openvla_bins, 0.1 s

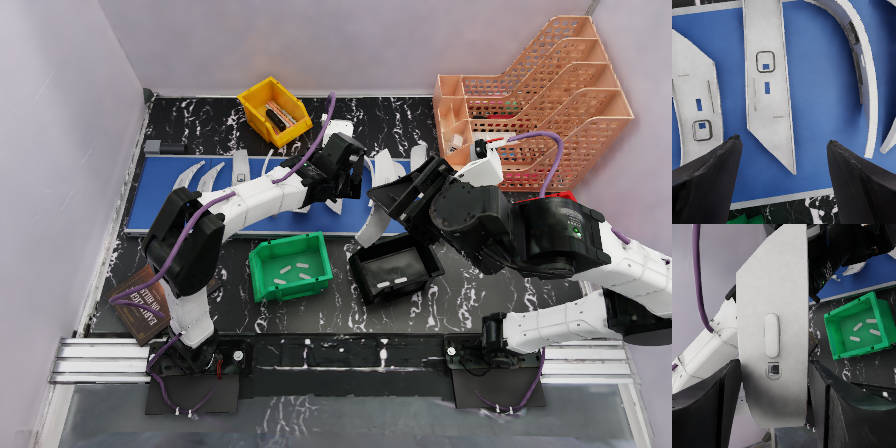R 77 -36 641, -46 -50 73, 62 41 67, 46. L 3 -93 989, 13 -29 95, 99 10 -10, 62. Camera 946, 1 -49 -87

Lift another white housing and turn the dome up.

128 128 128 128 128 128 2 128 128 129 127 127 129 174
